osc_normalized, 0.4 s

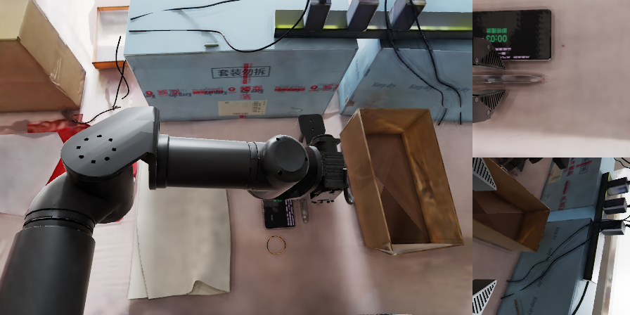R 266 -448 276, 75 31 -58, 38 -93 -1, 108. L 343 -134 20, 0 0 -100, 0 -100 0, 28. Camera 156 38 762, 36 -2 -93, -5 -100 0

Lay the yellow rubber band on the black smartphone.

[0.000, 0.000, 0.000, 0.000, 0.000, 0.000, -1.00, -0.035, 0.024, 0.172, 0.000, 0.000, 0.000, 0.47]
